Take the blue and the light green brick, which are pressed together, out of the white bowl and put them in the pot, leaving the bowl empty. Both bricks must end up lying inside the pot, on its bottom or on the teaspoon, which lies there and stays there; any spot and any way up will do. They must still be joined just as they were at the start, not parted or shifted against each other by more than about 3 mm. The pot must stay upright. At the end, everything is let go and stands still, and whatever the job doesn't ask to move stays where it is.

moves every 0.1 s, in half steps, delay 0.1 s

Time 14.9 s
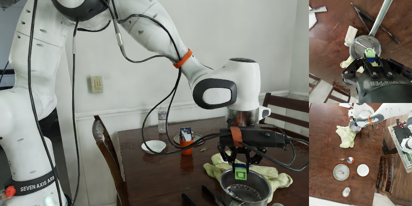C513 R568592389507599510405504532032e462465384

R532508502508494499490
R532508502508494499490
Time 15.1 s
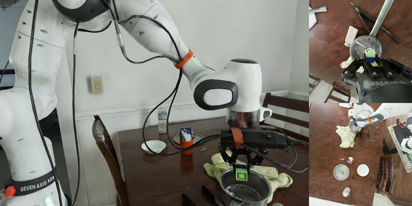C513 R568593388507599510405504532032e463466384

R533504503508494499490
R531498504508494499490
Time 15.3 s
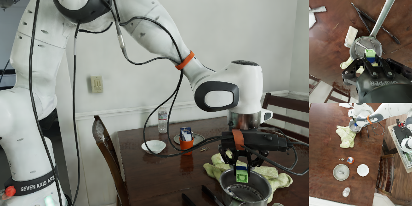C513 R568594388507599510405503532032e464467384

R530494507508494497490
R528492507508494497490
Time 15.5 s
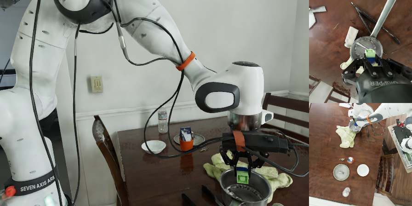C513 R569595387507599510405503532032e464467384

R528492507508494497490
R528492507508494497490
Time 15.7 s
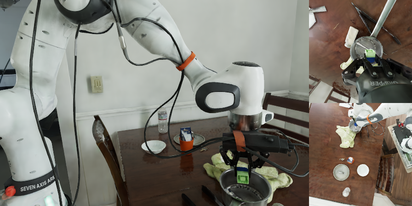C513 R569595387507599510405503532032e464467384

R523494507506494500490
R517498507
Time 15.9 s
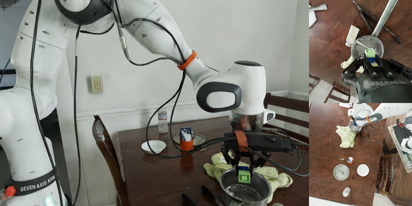C513 R571594388507599512405503531032e465468383

R510500505
R504502505
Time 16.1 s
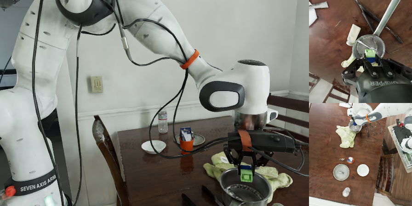C513 R572594388507599513405503530032e466468383

hold
hold
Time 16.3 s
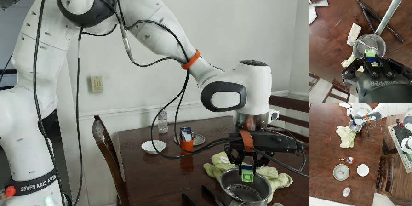C513 R573594388507599514404503530032e466469383

hold
R497498499
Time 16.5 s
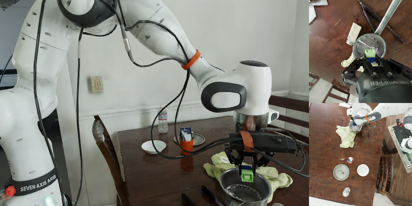C513 R573594388507599514404502529032e467469383

R497498499
R497498499
R497498499
R497498499
R497498499
R497498499
R497498499
R497498499
R497498499
R496498499
R496498499
R496518501
R497538503
R499564504
R505582507
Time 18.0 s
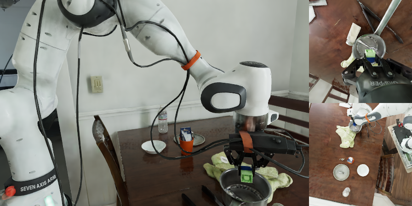C513 R572595388506599514404502529032e467469383

R509574507
R513570508
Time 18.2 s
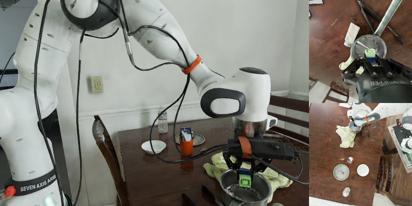C513 R571600389505599514404501529032e469471383

R516560509
R520550508500502494490
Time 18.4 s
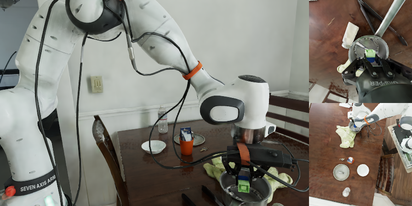C513 R571605389505599513404500530032e471473383

R520538508500500494490
R521534505
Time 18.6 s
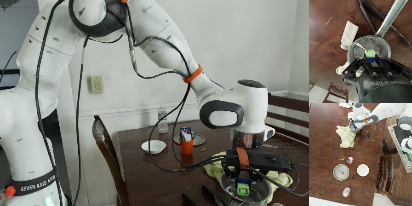C513 R571608389505599513405501530032e472474383

R521530505
R522530507
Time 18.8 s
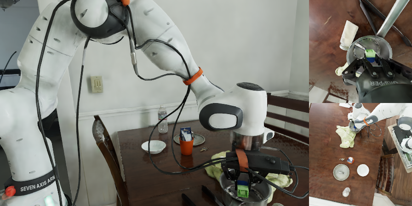C513 R571609390505599513405501530032e472475383

R522532507
R522528507
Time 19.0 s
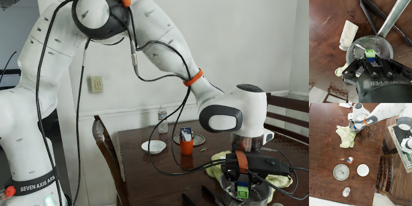C513 R571611390505599513405501530032e473476383

R523528505
R523530505
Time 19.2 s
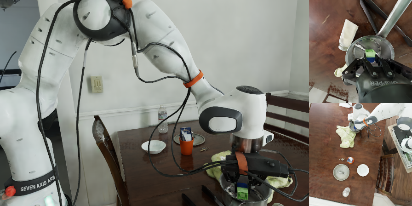C513 R571612390505599513405501530032e473476383

R523528505
R521524505
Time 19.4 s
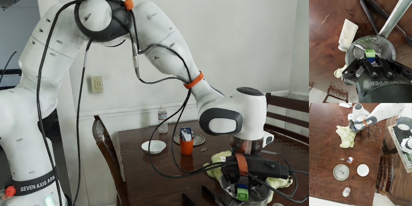C513 R571613390505599513405501530032e474477383

R521520505
R520514504
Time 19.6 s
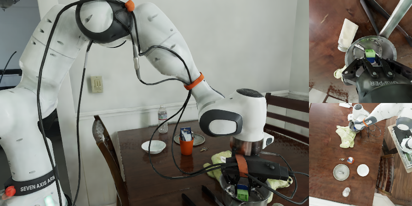C513 R571614390505599513405501530032e474478383

R520512504
R520512504
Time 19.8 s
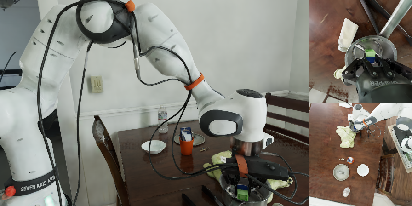C513 R571614390505599513405501530032e475478383

R516514503
R511512502
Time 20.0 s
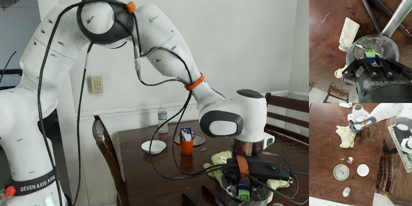C513 R572614391506599513405502530032e475478383

R505508502
hold
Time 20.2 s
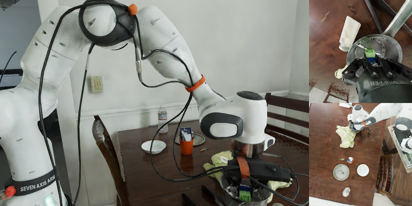C513 R573615391507599513405503530032e476479383

hold
hold
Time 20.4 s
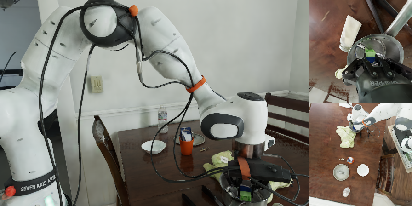C513 R574616391507599513405503530032e476480383

hold
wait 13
R497498499500502500514
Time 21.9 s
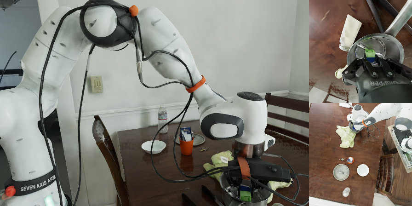C513 R574616391507599513405503530032e476480383

R497498499500502500512
R497498499500500500512
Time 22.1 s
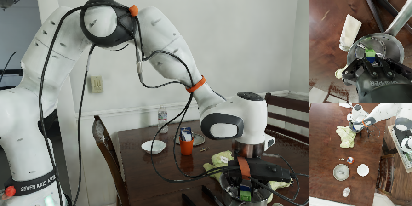C513 R574616391507599514405503530035e476480383

R497498497500500500506
R497498497
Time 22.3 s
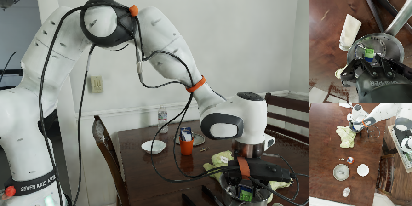C513 R574616391507599514405503530044e476480383

R497498497
R497498497
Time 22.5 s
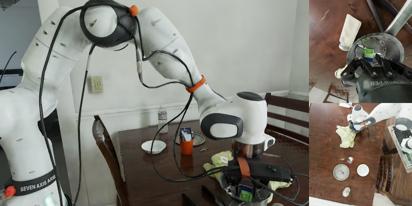C513 R574616391507599514405503530044e476480383

R499498496
R499498496
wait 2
R499486496
R498474494
R495444491
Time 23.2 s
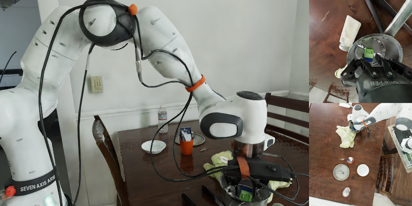C513 R573615391508599513405503530044e475479383

R492422490
R487394486
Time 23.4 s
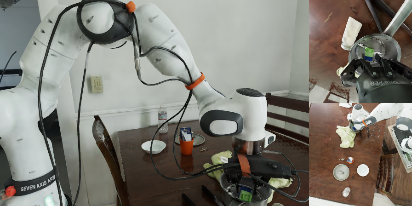C513 R574612390509599513405504530044e474477383

R481376483
R479374482499500504524
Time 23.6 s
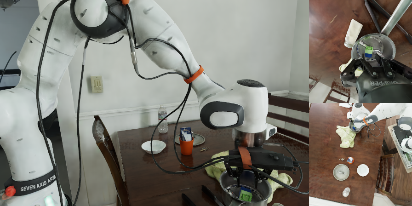C513 R574604389509599514405505530044e471474383

R476380481499500504524
R477406483498500505538
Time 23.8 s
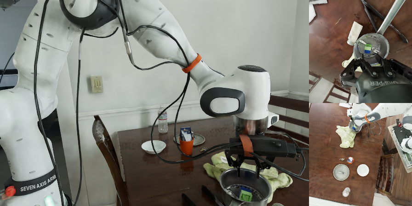C513 R574594389510598515405505530051e467469383

R478430484498500505530
R483464489496500506521
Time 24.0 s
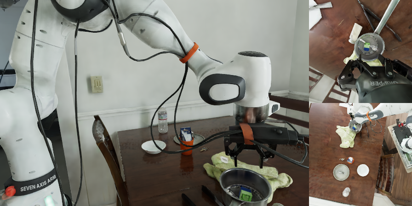C513 R573586388510598515405505530068e463466382

R487486492496500506512
R491500493496500506500
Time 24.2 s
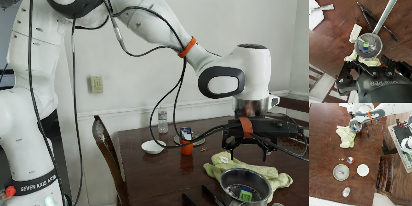C513 R572583387510598515405505530083e461464382

R494504494496500506500
R495504493496500506500
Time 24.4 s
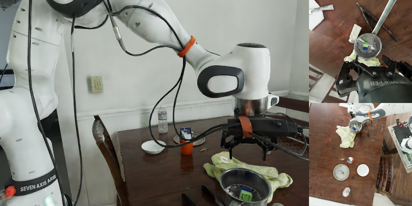C513 R572583387509598515405504530085e460464382

R497502492498500505500
R500500494
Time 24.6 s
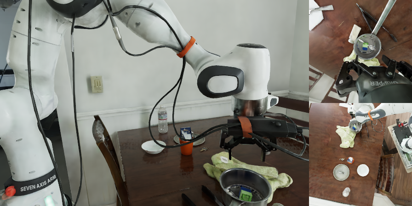C513 R571583387508599515404504529085e460464382

R503500497
R506498500
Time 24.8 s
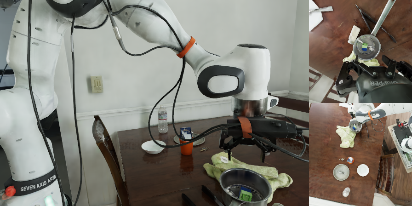C513 R570584386507599514404503529085e460464382

R508498504
R508498504
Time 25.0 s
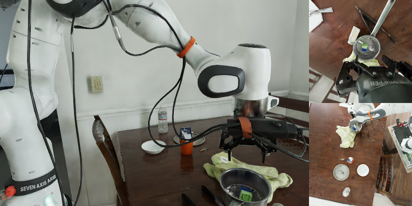C513 R570583386507599514405503530085e460464382

R508500504
R505502502
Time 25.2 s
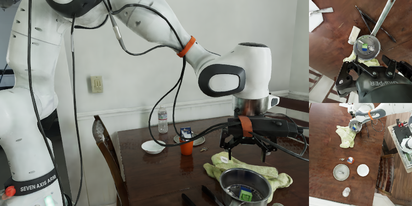C513 R570583386507599514405503530085e460464382

R504504501
R503506501
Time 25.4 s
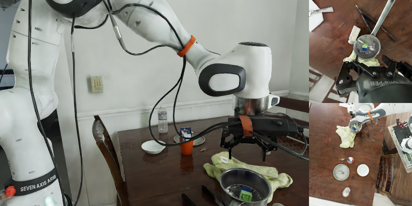C513 R571583386507599514405503530085e460464382

R503506501
R503504501
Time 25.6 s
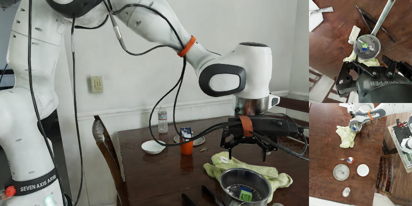C513 R571583386507599514405502530085e460464382

hold
hold
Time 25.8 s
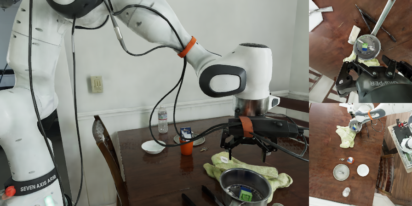C513 R571583386507599514405502530085e461464382

hold
hold
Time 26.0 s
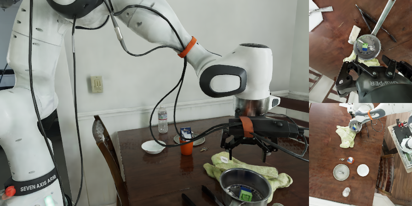C513 R571583387507599514405502530085e461464382

hold
hold
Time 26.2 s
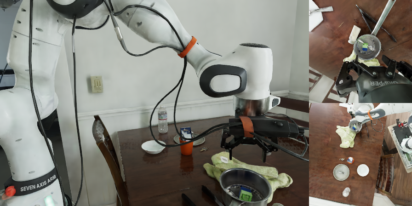C513 R571583387507599514405502530085e461464382

hold
hold
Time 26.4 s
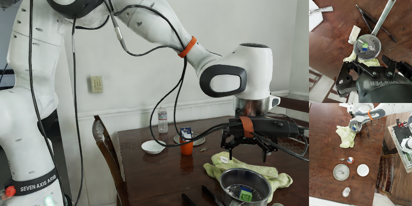C513 R571583387507599514405502530085e461464382

hold
hold
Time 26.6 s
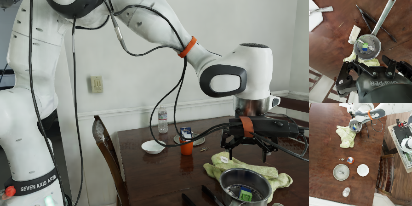C513 R571583387507599514405502530085e461464382

hold
hold
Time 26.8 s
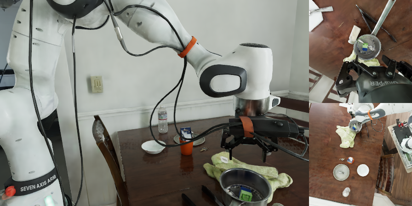C513 R571583387507599514405502530085e461464382

hold
hold
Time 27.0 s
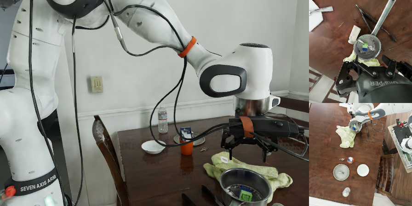C513 R571583387507599514405502530085e461464382

done
